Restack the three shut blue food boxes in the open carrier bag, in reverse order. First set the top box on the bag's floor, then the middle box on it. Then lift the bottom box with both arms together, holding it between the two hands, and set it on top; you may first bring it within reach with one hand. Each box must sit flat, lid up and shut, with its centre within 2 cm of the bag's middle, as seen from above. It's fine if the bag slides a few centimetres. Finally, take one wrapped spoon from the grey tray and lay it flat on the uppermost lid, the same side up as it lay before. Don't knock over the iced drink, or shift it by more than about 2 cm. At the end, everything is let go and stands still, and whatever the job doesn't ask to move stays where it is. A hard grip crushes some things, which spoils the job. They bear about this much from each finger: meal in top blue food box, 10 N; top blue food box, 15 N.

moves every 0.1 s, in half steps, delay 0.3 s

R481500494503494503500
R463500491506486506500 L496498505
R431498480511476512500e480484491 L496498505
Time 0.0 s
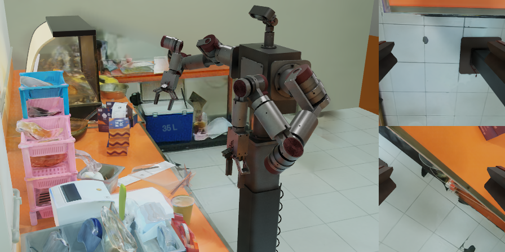C520 R462677804471595490418481554082e483634860 L537677585497600502467497594083e576632555

R407496476516470516500e472482482 L499498504
R393492472517468518500 L499498504
R392492469517466518500 L496500505
R393494467516466516500
R393494467516466516500
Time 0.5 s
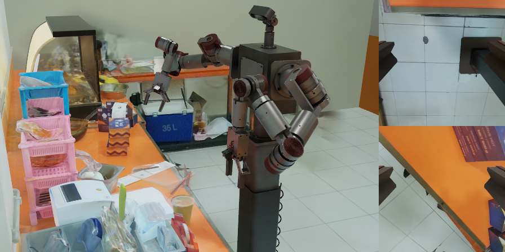C520 R449677801465593492412470537082e480632858 L537677585497600502467497594083e576632555

R397496469515468518495
R400496470515468518500e491516465
R427498479513476513500e496522467
R456506485507486504500
R482506492504492501500
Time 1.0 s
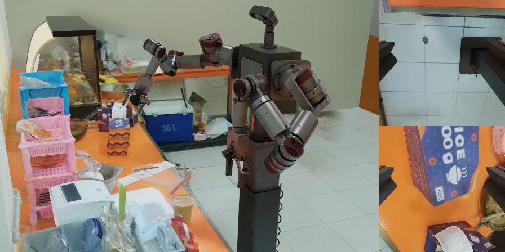C520 R417674791451586491413450497080e474631851 L537677585497600502467497594083e576632555

R496504499
R503504503
R503504503
R503504503
R503504503
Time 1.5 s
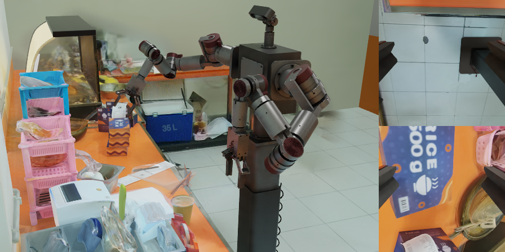C520 R408674788447584490417446486078e473633846 L537677585497600502467497594083e576632555

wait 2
R478506497
R452510492
R421516484
R398522478e482510435
R390522475e480508421
R396526471
R426532477
R455540484
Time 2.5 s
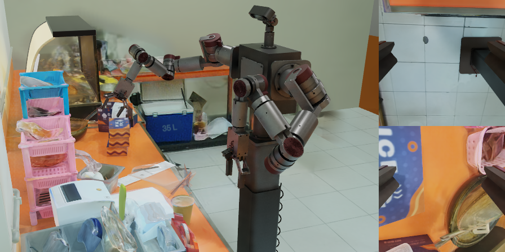C520 R392677787447584491417446485078e471634839 L537677585497600502467497594083e576632555

R489544494e512524479
R515540501e520534492
R537528504
R545510509
R547504512
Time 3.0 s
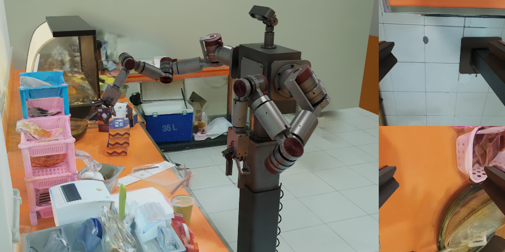C520 R376687783447584491417446486078e469635828 L537677585497600502467497594083e576632555

R547506512
R541484510500500500500
R533464509501500504500e509508510
R535458510501504511500e518516517
R543466510499506515500
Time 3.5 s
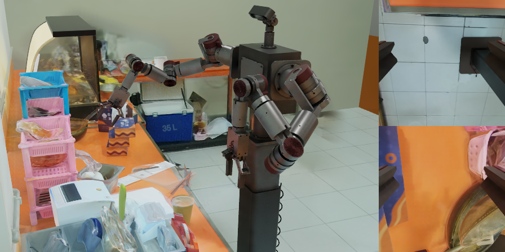C520 R385688783447584490417446486077e474641833 L537677585497600502467497594083e576632555

R554480514499508521500
R561488521500512525500
R573494523502514530500
R579492523504516533500
R584492520503514535500
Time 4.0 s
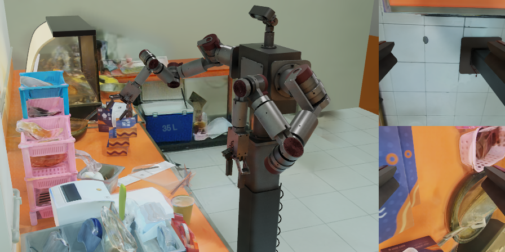C520 R396679785437577491423436491077e479645839 L537677585497600502467497594083e576632555

R583490518501514534500
R573498515500512530500
R562502511499508527500
R547526505500496530500
R534548501500486532500
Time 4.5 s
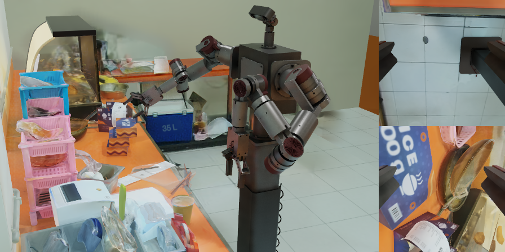C520 R417675791415552504448415503077e492655847 L537677585497600502467497594083e576632555

R527562503503482528500
R522564503505480527500
R519562500505480527500
R519560500504482525500
R517548500504484520500
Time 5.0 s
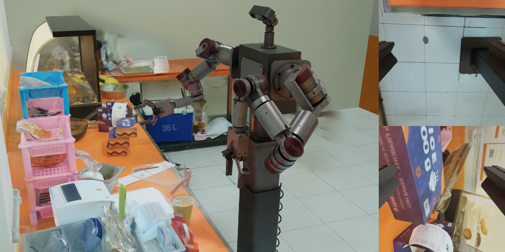C520 R427684791404526496474404504077e506659857 L537677585497600502467497594083e576632555

R513540498502486518500e545514505
R507522498503494510500e536512500
R508512501
hold
hold
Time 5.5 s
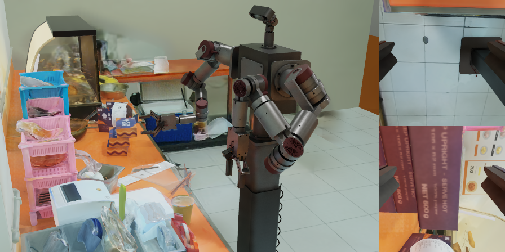C520 R430696791402507483493400500077e515659862 L537677585497600502467497594083e576632555

hold
R485498495500498500500
R470494488
R461494491499500502495
R458496492497500501495e496504492
R460498493500500500492e498504493
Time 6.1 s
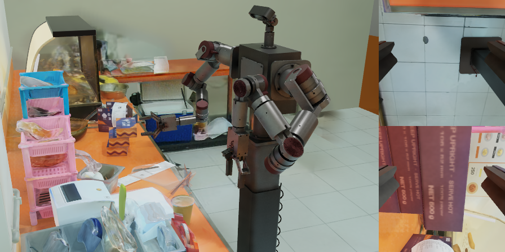C520 R429697790402508482492400499077e517660862 L537677585497600502467497594083e576632555

R465502497500500500494
R480502497500500500491
R492498499500500500491
R498498499500500500491
R500500500500500500491
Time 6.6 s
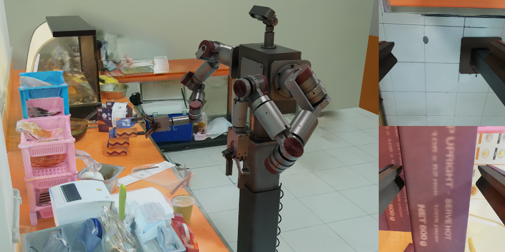C520 R420696788402507482493400499068e514660860 L537677585497600502467497594083e576632555

R500500500500500500491
R500500500500500500492
R500500500500500500494
R500500500500500500495
R500500500500500500495
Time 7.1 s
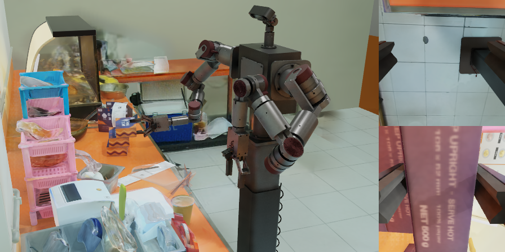C520 R419696788402507482493400499055e514660860 L537677585497600502467497594083e576632555

R502486501500500500506
R504470501
R506460502
R507458504
R505476504
R501492503
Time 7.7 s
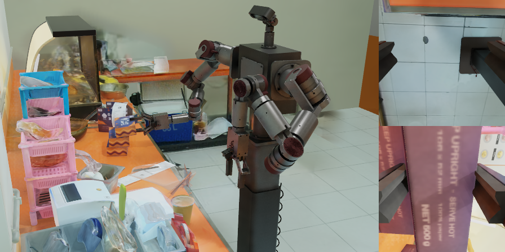C520 R420692788402507482493400499054e513659861 L537677585497600502467497594083e576632555

hold
hold
R510500482500498500500
R521500465501494498500
R538500433501488496500
R552500410502484494500
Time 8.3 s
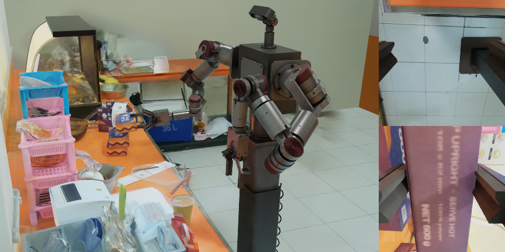C520 R421688788402507482493400499054e513658863 L537677585497600502467497594083e576632555

R560500398503484492500
R562500394503484492500
R562500392501482492500
R562502392500482494500
R562506392500482494500
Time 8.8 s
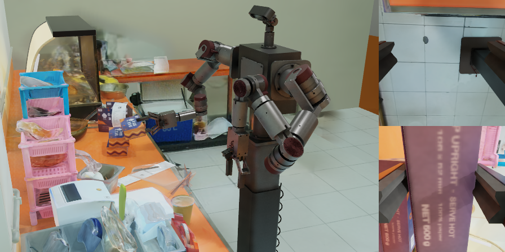C520 R433689769405513471489401494054e515663856 L537677585497600502467497594083e576632555

R563510390501480492500
R560514392503480492500
R560518394503480492500
R562522394501480492500
R561528396503480492500e519518445
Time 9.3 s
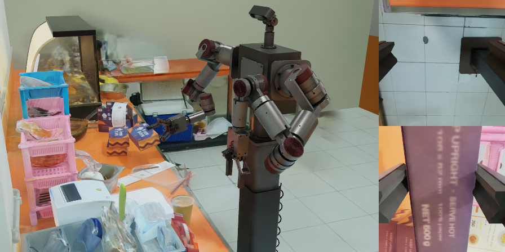C520 R449691741412519456484402489054e516670843 L537677585497600502467497594083e576632555

R560532398503480492500e521516446
R560536398503480491500
R557534401503480492500
R556530405503482492500
R541522430502486494500e521506463
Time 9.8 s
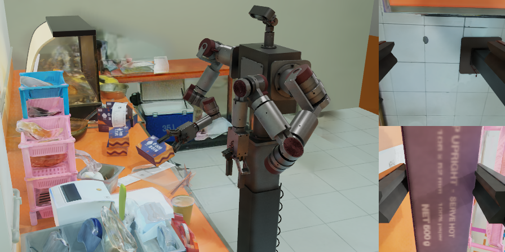C520 R464699715423527442480404482054e519674830 L537677585497600502467497594083e576632555

R530512451499490496500e525506477
R516508478
R504502493
hold
hold
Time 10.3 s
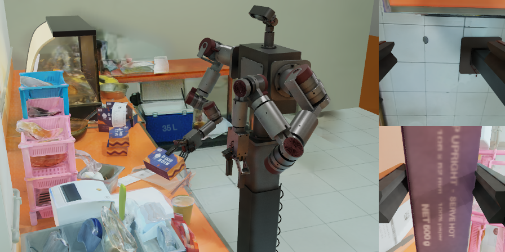C520 R474705698432532434478405478054e521675820 L537677585497600502467497594083e576632555

hold
R501516498
R501532498
R503542499502498501500
R503544499
R502532501e531504502
R502520501e535504502
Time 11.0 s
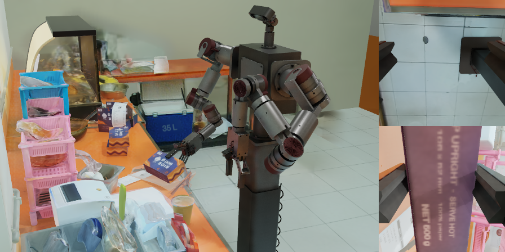C520 R474709697432532433478405478054e523676819 L537677585497600502467497594083e576632555

R501512498503500497514
R498502495506500494500
R496498494505500491508
R494498494505500491500
R503498503506502494500
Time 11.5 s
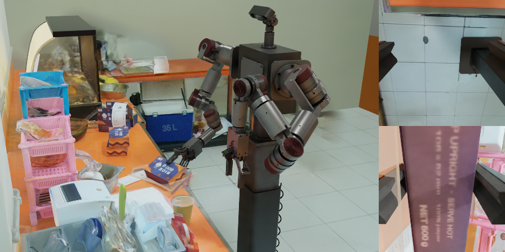C520 R474715696433534433478406475060e527676819 L537677585497600502467497594083e576632555

R513496513506502494500e507500504
R521494520504500493500
R524492523504500493500
R524486527504500495507
R526480528501500498507
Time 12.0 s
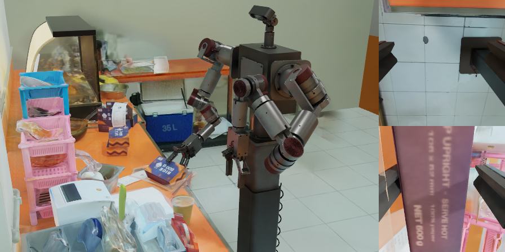C520 R475714697435541436473409470065e525676818 L537677585497600502467497594083e576632555

R516490516500500500505
R506500506
hold
hold
hold
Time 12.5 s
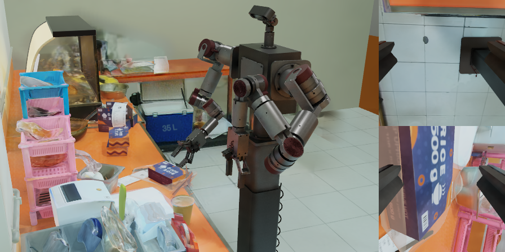C520 R481711702437544436470410469071e527676822 L537677585497600502467497594083e576632555

hold
R494494517504508495500
R488486534506514487500
R480472559512524479500
R473464579515530474500
R462462586514532473505
R449464593512530477505
R432468593508524482500
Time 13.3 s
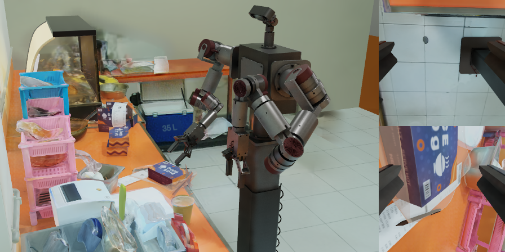C520 R477707713434555449457417466071e528676819 L537677585497600502467497594083e576632555

R420472591505520485500e434488507
R409474593504516489500e423484522
R402472593503514491500
R404476596503516491500
R404476596503516491500
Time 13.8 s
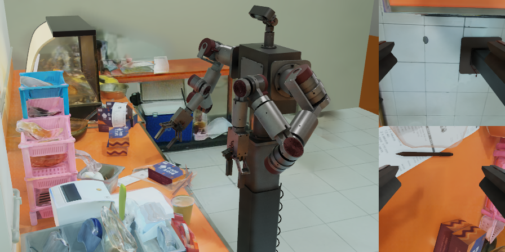C520 R461700737437571470435430471075e521674815 L537677585497600502467497594083e576632555

R404476596503516491500
R404476596503516491500e427462540
R404476594503514491500e426456542
R401472597503514491500
R406474595503516491500
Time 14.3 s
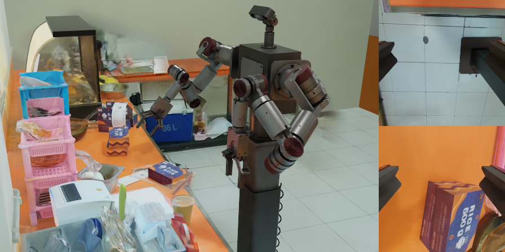C520 R436694761441578480425437478075e505668822 L537677585497600502467497594083e576632555

R410474590503516491500
R432480568503512492500
R452484547501508496500
R478492522
R491496508
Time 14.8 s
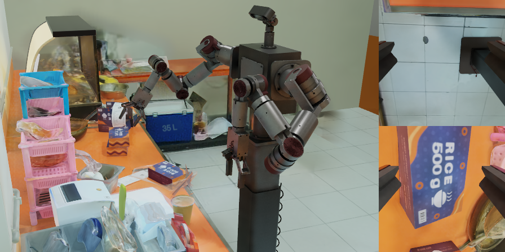C520 R413689785446584490417445486075e490658830 L537677585497600502467497594083e576632555

Re496494507
hold
hold
hold
hold
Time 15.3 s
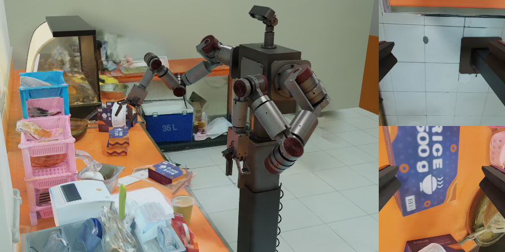C520 R409688789447585492416447487075e487655831 L537677585497600502467497594083e576632555

R479504495
R455508491
R420514485
R395518481
R387518478
R390516477
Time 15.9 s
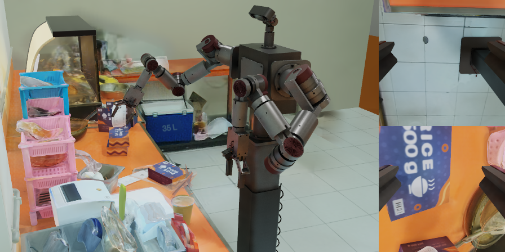C520 R402689788448585492416447487075e484653829 L537677585497600502467497594083e576632555

R409520482
R430524482
R467536491
R497546497
R527534503
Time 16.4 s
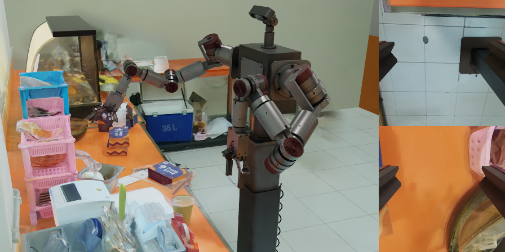C520 R376696784447585492416447487075e476645819 L537677585497600502467497594083e576632555

R544514507
R547504510
R547504512
R539484509499500502500
R533464507499500504500
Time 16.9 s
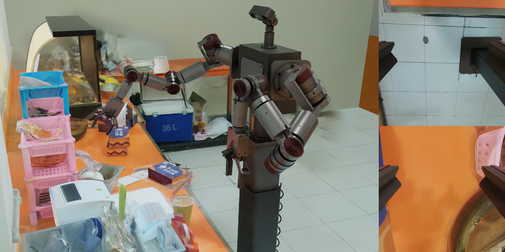C520 R379701783447584491417446487075e479648820 L537677585497600502467497594083e576632555

R537460509499504510500
R547466512500508517500
R562480517502510524500e557538556
R572490518500512530500e572544561
R585494523503514535500
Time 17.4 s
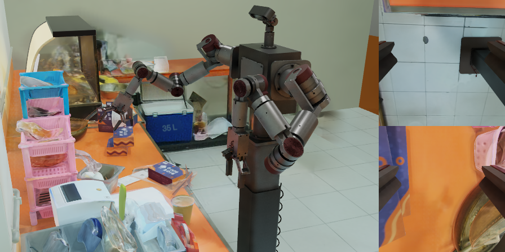C520 R389694784442581491420441490075e485654827 L537677585497600502467497594083e576632555

R593492524502518537500
R593494519503516535500
R588494515504514533500
R573510510502506532500
R559528506500498532500e587506555
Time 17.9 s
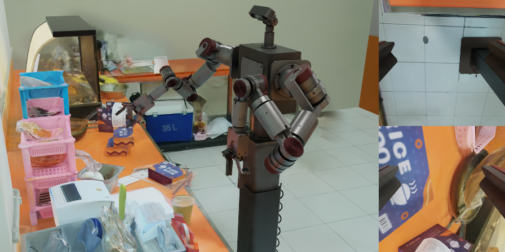C520 R408689790419559502441419502075e505665839 L537677585497600502467497594083e576632555

R541548504503490528500e568490568
R525558500504482527500
R519556500504480525500
R516554501507482523500
R515550499505484523500
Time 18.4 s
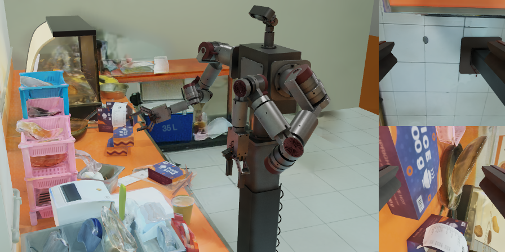C520 R423693791405532502468405506075e526669849 L537677585497600502467497594083e576632555

R514546496504484520500
R512540496504486518500
R510534495503488516500
R506518494501494509500
R501506496
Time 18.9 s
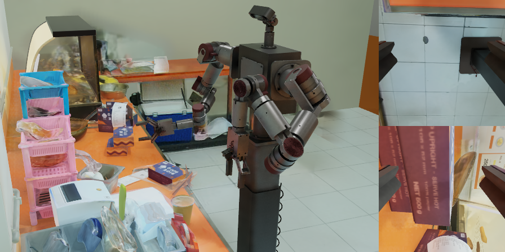C520 R426706791401512488488401501075e532667855 L537677585497600502467497594083e576632555

hold
hold
hold
R484498499503498499500
R468498495
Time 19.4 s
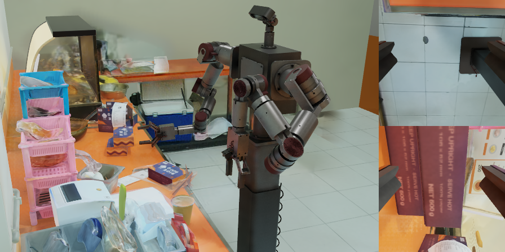C520 R427710791401507485493400500075e532668854 L537677585497600502467497594083e576632555

R460496495
R458498494
R460500495499498502495
R462500493499498502495
R478498497500500500491
R492498499500500500491
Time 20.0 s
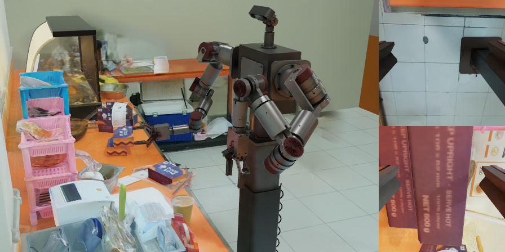C520 R419710789402507484493400499074e528668853 L537677585497600502467497594083e576632555

R500500500500500500491
R500502500500500500491
R500500500500500500491
R500500500500500500491
R500500500500500500493
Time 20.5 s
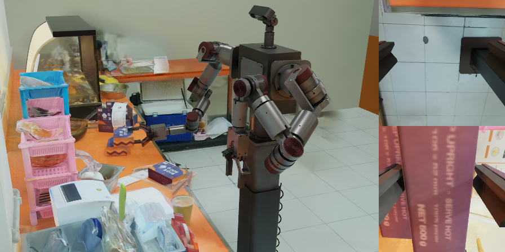C520 R416710789402507484493400499061e525668852 L537677585497600502467497594083e576632555

R500500500500500500495
R500500500500500500495
R500500500500500500495
R502486501500500500506
R504470501
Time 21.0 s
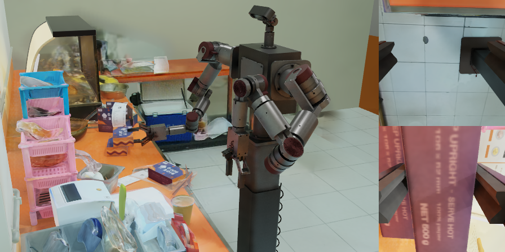C520 R416710789402507484493400499054e525668852 L537677585497600502467497594083e576632555

R506462502
R509460503
R505476504
R501494503
hold
hold
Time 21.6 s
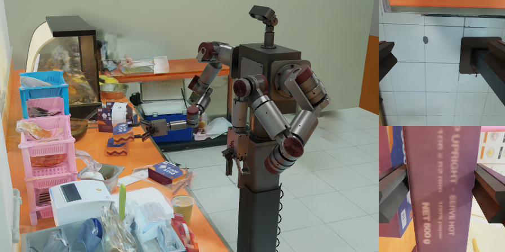C520 R417702788402507483493400499054e526666855 L537677585497600502467497594083e576632555

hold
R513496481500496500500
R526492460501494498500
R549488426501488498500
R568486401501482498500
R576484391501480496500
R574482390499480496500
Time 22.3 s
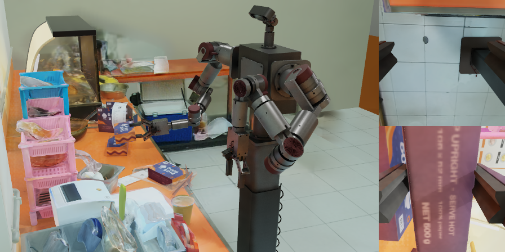C520 R421700783402508480493400498054e527666855 L537677585497600502467497594083e576632555

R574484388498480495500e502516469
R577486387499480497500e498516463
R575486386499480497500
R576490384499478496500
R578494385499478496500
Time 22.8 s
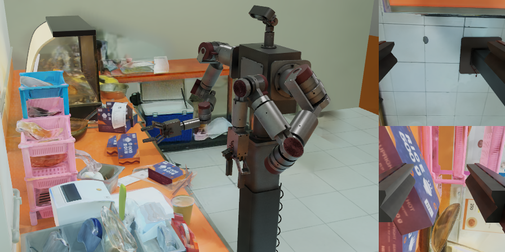C520 R440697755408511463491401495051e530670849 L537677585497600502467497594083e576632555

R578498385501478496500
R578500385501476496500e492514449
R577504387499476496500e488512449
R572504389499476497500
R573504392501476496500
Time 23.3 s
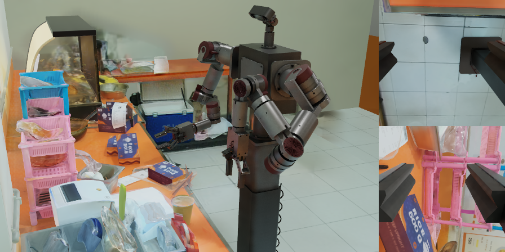C520 R460695726417514446490401491051e532674837 L537677585497600502467497594083e576632555

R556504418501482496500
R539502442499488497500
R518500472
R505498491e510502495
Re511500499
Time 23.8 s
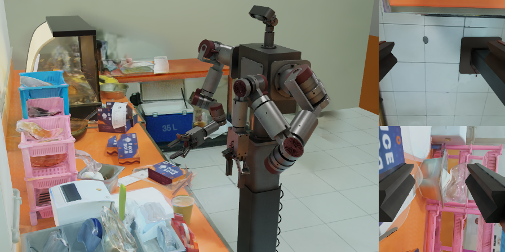C520 R476696703428516432489401488051e531676826 L537677585497600502467497594083e576632555

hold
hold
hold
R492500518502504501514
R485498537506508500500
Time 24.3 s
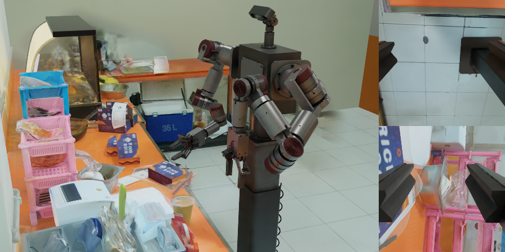C520 R478696699430516430489401488051e532676825 L537677585497600502467497594083e576632555

R472498571513512500500
R460498598517516500496
R454500615519520500504
R453500619519522500500
R449504618519522500510
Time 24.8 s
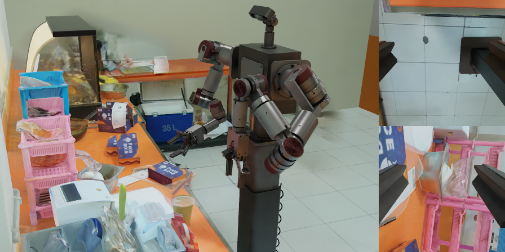C520 R474695709426520436489402482063e533676829 L537677585497600502467497594083e576632555

R445510617519520500506
R438524608520520503507e478486539
R431534601520520503500e471488528
R425540589518518502500
R423546582518518502500
